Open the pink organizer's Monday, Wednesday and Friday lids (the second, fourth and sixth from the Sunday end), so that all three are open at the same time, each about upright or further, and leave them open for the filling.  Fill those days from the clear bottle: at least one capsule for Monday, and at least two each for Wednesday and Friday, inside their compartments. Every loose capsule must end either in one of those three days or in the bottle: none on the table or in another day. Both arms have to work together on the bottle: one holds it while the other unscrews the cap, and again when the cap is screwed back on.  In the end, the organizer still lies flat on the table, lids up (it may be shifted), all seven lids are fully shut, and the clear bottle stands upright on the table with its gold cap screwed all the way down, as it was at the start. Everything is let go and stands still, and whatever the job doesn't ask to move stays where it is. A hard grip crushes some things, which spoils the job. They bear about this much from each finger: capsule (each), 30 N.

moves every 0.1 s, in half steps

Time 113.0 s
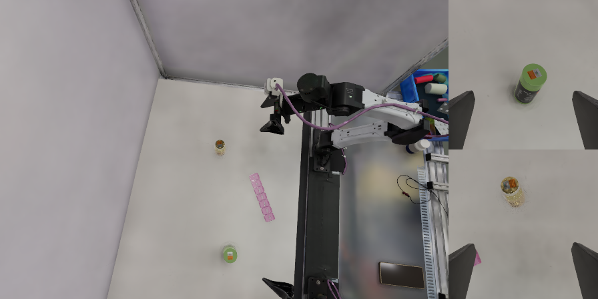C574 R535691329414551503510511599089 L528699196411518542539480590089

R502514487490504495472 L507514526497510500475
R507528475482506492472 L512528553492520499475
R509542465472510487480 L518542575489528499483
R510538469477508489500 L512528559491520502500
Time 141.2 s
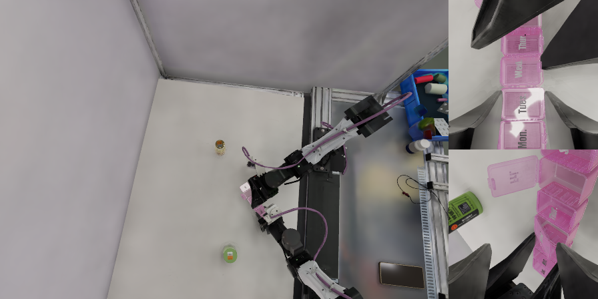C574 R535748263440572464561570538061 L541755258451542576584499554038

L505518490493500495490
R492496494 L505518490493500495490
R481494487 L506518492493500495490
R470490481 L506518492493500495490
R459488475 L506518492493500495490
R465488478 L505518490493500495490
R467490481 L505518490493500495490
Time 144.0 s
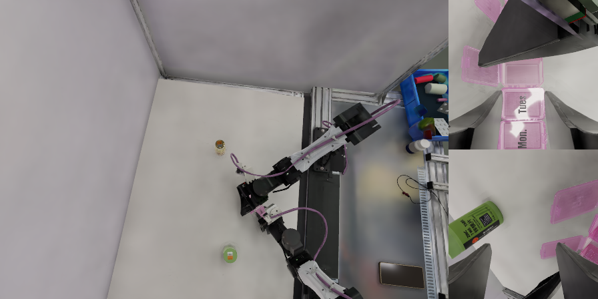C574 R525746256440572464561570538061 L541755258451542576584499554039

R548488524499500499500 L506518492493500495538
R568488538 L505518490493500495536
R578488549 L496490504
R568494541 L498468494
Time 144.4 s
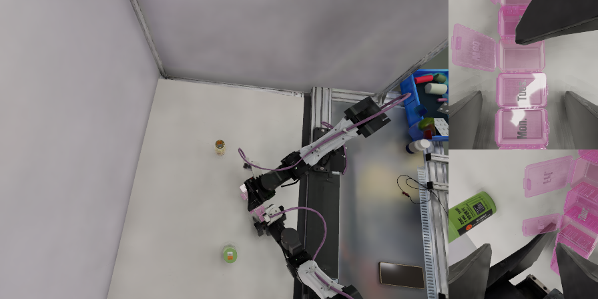C574 R532744261440571464560570537061 L542759256453547574584499554075

R559506533 L502452485503502503500
R553516515 L513440467503502503489
R550516499 L520430459507502505489
R550518475 L517434459512500508491
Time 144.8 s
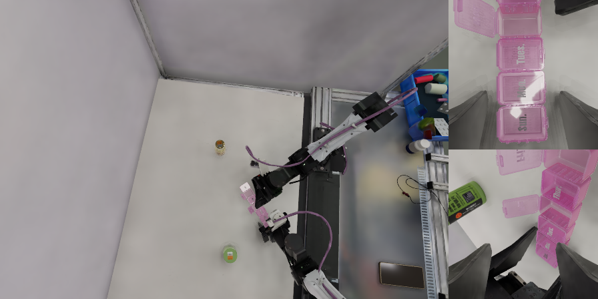C574 R539744262441571463561570538061 L547757248456553573586499552065

R547520466 L515444463516500510500
R535518477 L506456479515498511500
R524524482501508501500 L496458498515498511500
R512528487501508501500 L485448519519498513500
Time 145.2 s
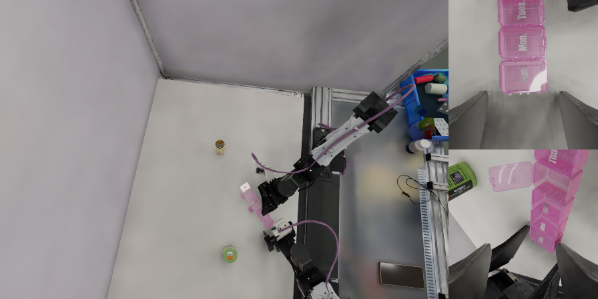C574 R544745256442572462560570539061 L551758241458555572586499551064

R514534485501508501500 L480442526520498514500
R515534487501506501500 L478442527522498513500
R510526494501506501500 L478442527522498513500
R503522497500506503500 L480440529522498513500
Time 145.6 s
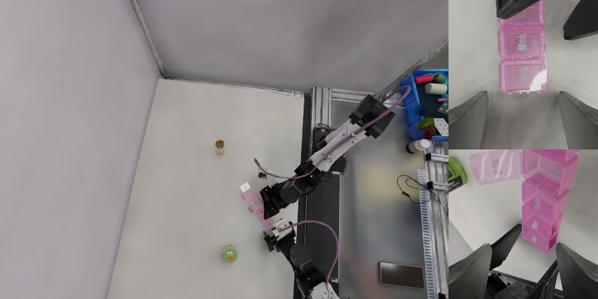C574 R546749253442572463561569539061 L551757241458555572586499551064

R499522501500506503500 L478442527522498513500
R499526501 L481452524518498511500
R500528500 L483464520514498509500
R501530501 L486476515509498508500
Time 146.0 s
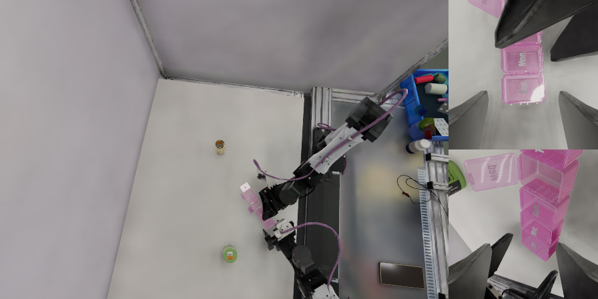C574 R545751252442572463562569538061 L550753243456549575586499551064

R503524503 L489482512507498505500
R504516504 L492488509
R505510506 L494494505
R505510506 L497498503
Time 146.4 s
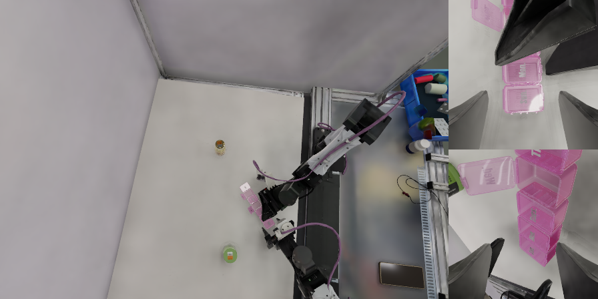C574 R545752251441572463561569538061 L549750245455545577586499551064

R507510507
R507512507 L500504497
R507510507 L500506497
R501506504 L500506497
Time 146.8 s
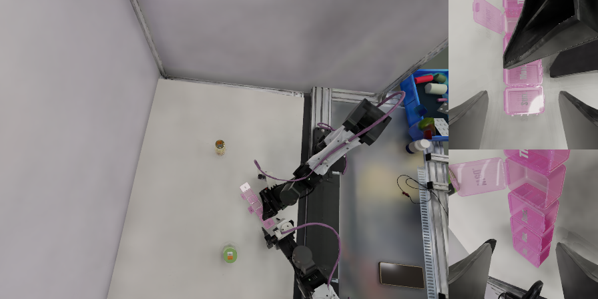C574 R546754252441572464561569538061 L549750245455545577586499551064

L500506497
L501506499
L501506499
L501504499
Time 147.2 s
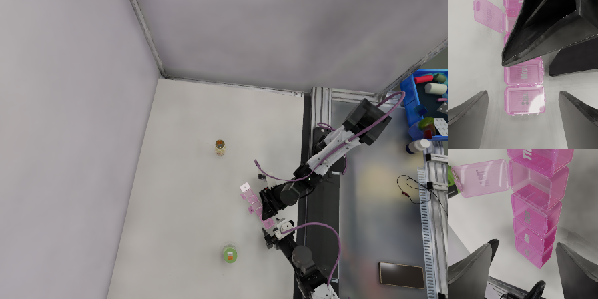C574 R546753252440571464561570537061 L549751245454545577586500551064

hold
hold
hold
L503504497
L503504497
L501502499
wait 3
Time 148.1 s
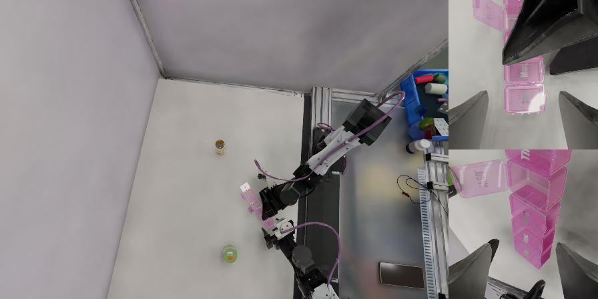C574 R546753252440571464561570537061 L549751244454546576586500551064

hold
hold
L501512501500500500492
L504524502500498500492
L504536502503498500494
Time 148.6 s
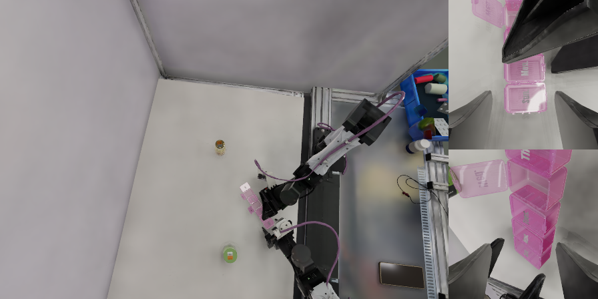C574 R546753252440572464561570537061 L548753244454548575585500552057

L504538502
L506526500507498502500
L506510500507498502500
L507494502508500503500
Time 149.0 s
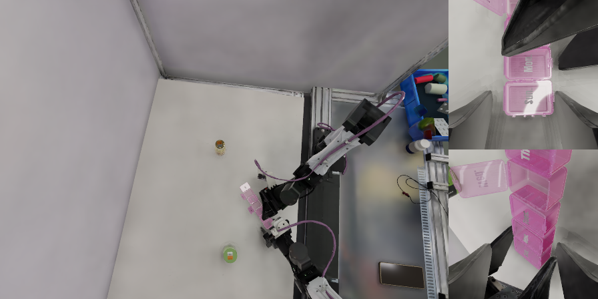C574 R546753252440572464561570537061 L548758244453548574584500554057

L508494501507500502500
L510500499
L510502496503502500460
L510502496501502501460
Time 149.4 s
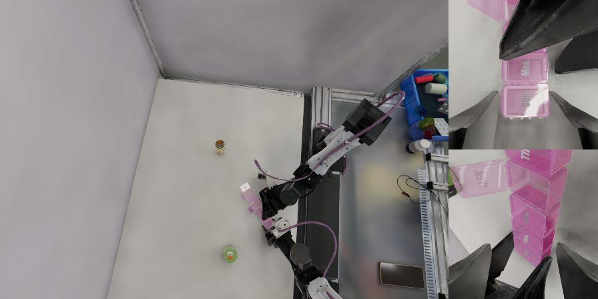C574 R546753252440572464561570537061 L548757245453546575584499554041

L506504495500502500460
L506504498500502500463
L503504497500500500463
L501504499499500499463
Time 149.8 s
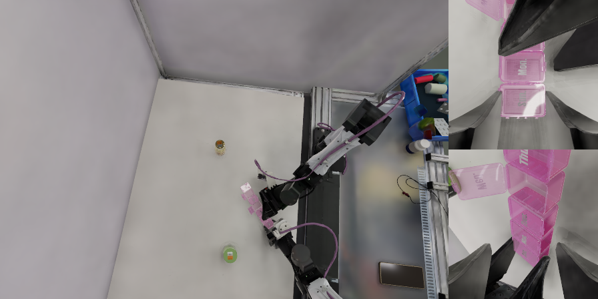C574 R546754252440572464561570537061 L549757245453545576585499553038

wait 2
R500502500500496500500 L501508499
R500506500500492500500 L501512499
R495506497500494500500 L501510499
R489504494499494501500 L501510499
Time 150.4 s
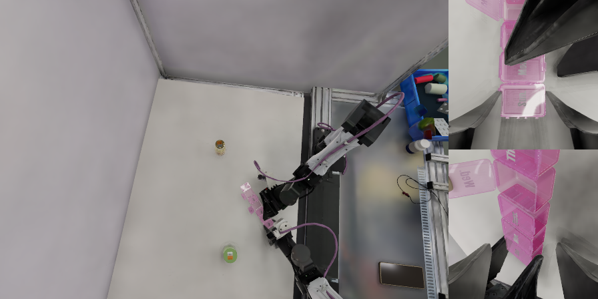C574 R547755252443573463562568539061 L549757245452544576585499553038

R484496490 L502512496
R477492489497498505500 L502512496
R474492488 L502512496
R471492488 L503512495
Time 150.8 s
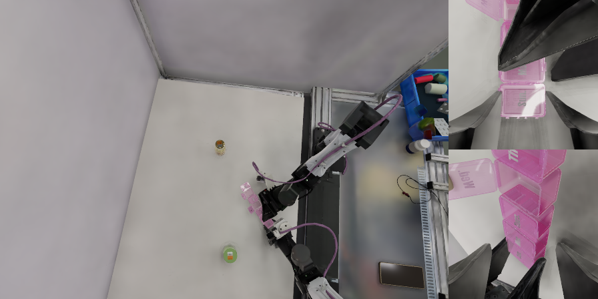C574 R546756251443572462561569539060 L548757245452544576585499553038

R476492491 L503510495
R480492496 L503510495
R485492498 L503510495
R485492498 L503510495
R485492498 L503510495
R485492498 L503510495
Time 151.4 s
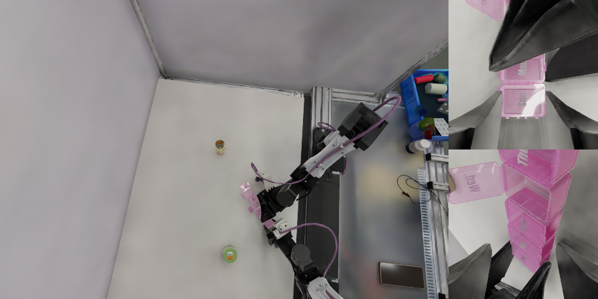C574 R545756250442572462561569539060 L548757245452544576585499553038

R486492499 L503510495
R490492498 L503510495
R493492498 L503510495
R493492498 L503510495
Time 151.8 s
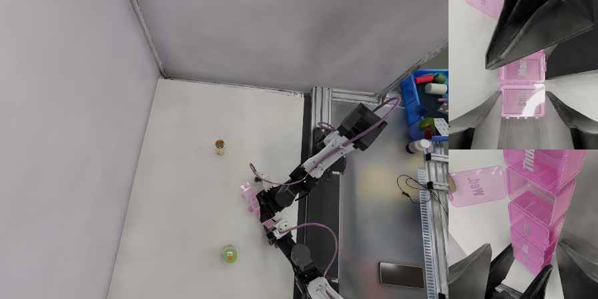C574 R544756250443573462561569540060 L548757245452544576584499553038

R493494498 L503510495
R493494498 L503510495
R493494498 L503510495
R493494498 L503508495
R495494497 L503508495
R495494497 L503508495
R495494497 L503508495
R496494498 L503508495
R496494498 L503508495
R496494498 L503508495
R496494498 L503508495
R496494498 L503508495
R496494498 L503508495
R496494498 L503508495
R496494498 L502508496
R494480500499504501500 L503508495
R493468504499508501500 L503510495
R494454502499508501500 L503508495
R494442502497506503500 L503508495
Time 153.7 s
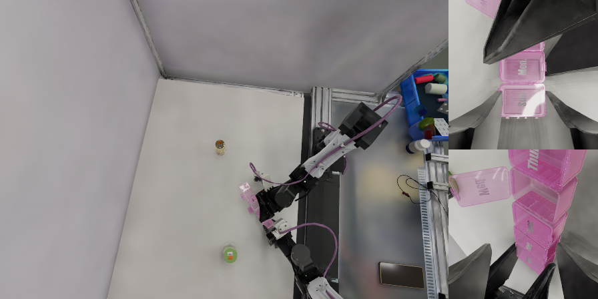C574 R543754251442573464561568540061 L548757245451544576584499554038

R499438501 L503510495
R500442500 L504508496
R501454499 L506508498
R512478505 L506508498
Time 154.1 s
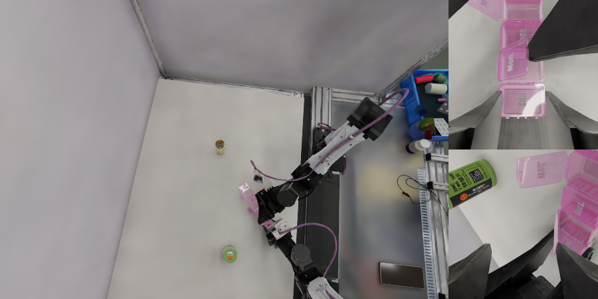C574 R540742249437567461557574535061 L548757245451544575584499555038

R523508514506500489500 L506508498
R527522516509498486500 L506508498
R529526515508498488500 L506508498
R529530515506498489500 L506508498
